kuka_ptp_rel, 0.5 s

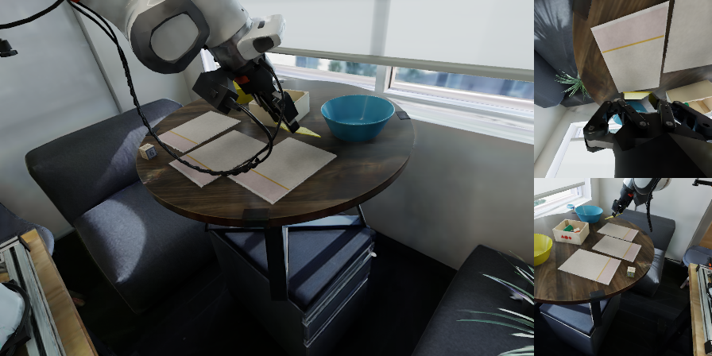R joints -3 10 -14 -127 4 163 -5, 628 -191 106, 41 -14 -90, 26 96 -3, 59. Camera 232 -584 382, 51 62 -60, 71 -69 -11

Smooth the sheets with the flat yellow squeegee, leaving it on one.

PTP_REL {A1 -6.22, A2 4.14, A3 5.66, A4 4.05, A5 8.29, A6 -3.24, A7 -16.30}
GRIP(18.7)
